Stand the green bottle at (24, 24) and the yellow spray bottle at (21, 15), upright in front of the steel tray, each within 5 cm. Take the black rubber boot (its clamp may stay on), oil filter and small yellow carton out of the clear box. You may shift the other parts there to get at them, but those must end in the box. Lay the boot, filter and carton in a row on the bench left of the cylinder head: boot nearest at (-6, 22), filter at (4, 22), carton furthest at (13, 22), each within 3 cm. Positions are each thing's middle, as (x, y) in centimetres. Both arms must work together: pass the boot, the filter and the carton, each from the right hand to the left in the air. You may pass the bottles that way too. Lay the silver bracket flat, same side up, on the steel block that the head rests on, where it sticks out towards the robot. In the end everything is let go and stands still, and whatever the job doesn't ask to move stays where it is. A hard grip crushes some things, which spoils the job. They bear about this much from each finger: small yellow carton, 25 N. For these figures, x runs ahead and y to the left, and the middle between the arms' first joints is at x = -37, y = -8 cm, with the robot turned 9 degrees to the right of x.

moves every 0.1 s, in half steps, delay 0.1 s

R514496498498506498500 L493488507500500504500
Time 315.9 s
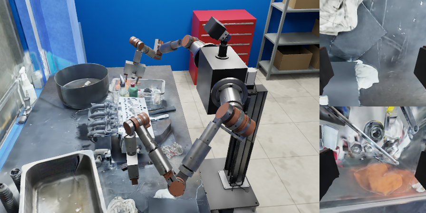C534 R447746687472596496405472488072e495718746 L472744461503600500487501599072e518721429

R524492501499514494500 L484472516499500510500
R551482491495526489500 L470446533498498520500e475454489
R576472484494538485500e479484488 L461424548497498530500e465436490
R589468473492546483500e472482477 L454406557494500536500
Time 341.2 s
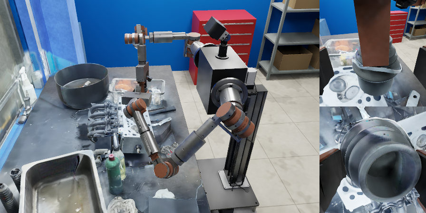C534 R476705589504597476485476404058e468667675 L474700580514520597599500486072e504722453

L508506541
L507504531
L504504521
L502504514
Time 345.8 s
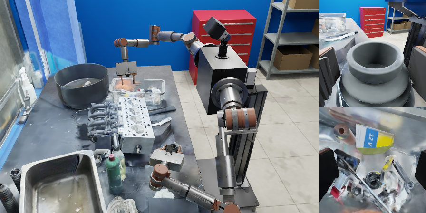C534 R444741672510590457403499475072e491692754 L517738501527519594596497473060e569729407

R500500500 L507582487
L502570496
L500550500
L500534500
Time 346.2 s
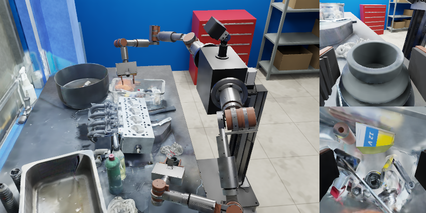C534 R444742672510590457403499475072e491692754 L519755498527519594596497473060e573734410

L500520500
L500510500
L500504500500502500514
L500500500500502500512
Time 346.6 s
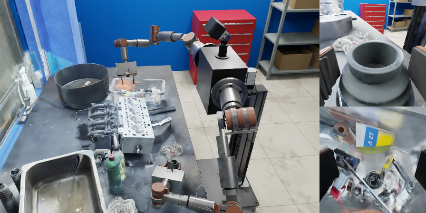C534 R444742672510590457403499475072e491692754 L519759497527519594596497473062e573736412

L500500500500500500507
hold
hold
hold
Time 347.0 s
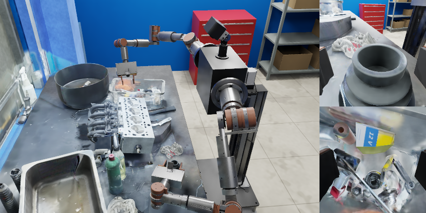C534 R444742672510590457403499475072e491692754 L519759497528519594596497472072e573736412

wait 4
R500512500 L500490500
R502524498 L500480500
R502544496 L500456502
R503558494 L498434504
R505556494 L493414507
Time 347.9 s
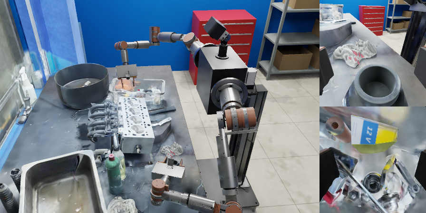C534 R444748672510589456403499476072e492694754 L519751498528518594596497472072e572734410

R505548494 L491398513
R505532489 L483394522
R508522483 L478394532
R506514479 L471406545498498504500
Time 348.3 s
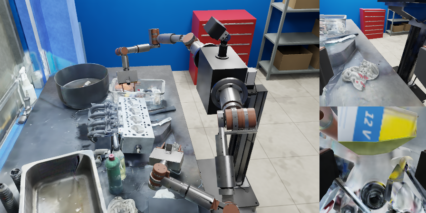C534 R444757669510590457403499475072e492698753 L516729503528518595596496473072e566727406

R509510475 L462418554
R506506481 L454438569496498504500
R503502488 L445454583494496503500
R501500494500500500495 L440468594494496503500
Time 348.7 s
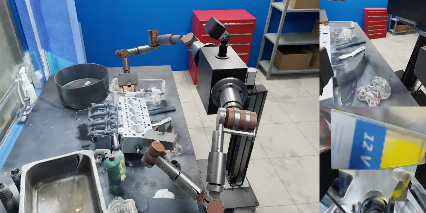C534 R446759665510589457403499475072e491700751 L506714516524521595597496476072e549722407

R500500498500500500495 L434478604493496505500
R500500500500500500495 L434484608491496505500
R500500500500500500495 L432484609491496505500
R500500500500502500495 L434484610493496505500
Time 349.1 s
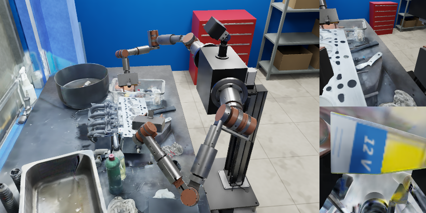C534 R446759665511590457403499475065e491700751 L491710538519528594598497480072e527719419

R500500500500502500495 L434484611494496503500
R500502502500500500495 L441486598494496503500e422470574
R500500500500500500495 L449488585494496503500e437468566
L463492558
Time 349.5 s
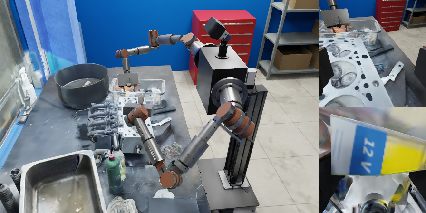C534 R446759664510589456403499476060e491700751 L477708560515533593599499485072e509716435

L480494536500500502500
R500502500500500500508 L490498517
hold
hold
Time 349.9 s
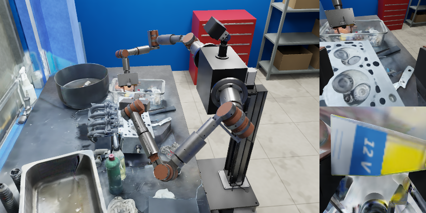C534 R446759664510589456403499476060e491700751 L472707567514535593599499486072e504713442

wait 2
R500494500
R500488500
R500464500
R500444502
R496414500
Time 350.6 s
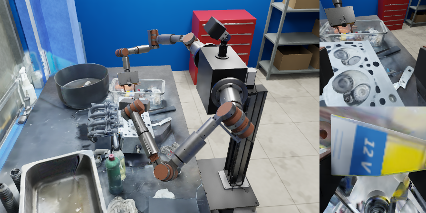C534 R447755665511590457403500475060e490698751 L472707567514535593599500486072e504713442

R498394500
R499386494
R499384488
R505396474498504502500
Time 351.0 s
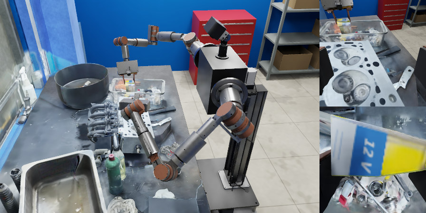C534 R447733665511590458403501476060e487690749 L472707567514535593599500486072e504713442

R512408459498506502500
R521430440498508502500e469492456
R527446422498510502500e465500448
R534462407498512502500
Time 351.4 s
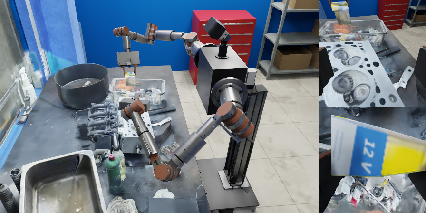C534 R450715654508589456402500482060e480686742 L472707567514535593599500486072e504713442

R540472394498514502500
R544480388498514500500
R547484384498514500500
R547486382498514502500
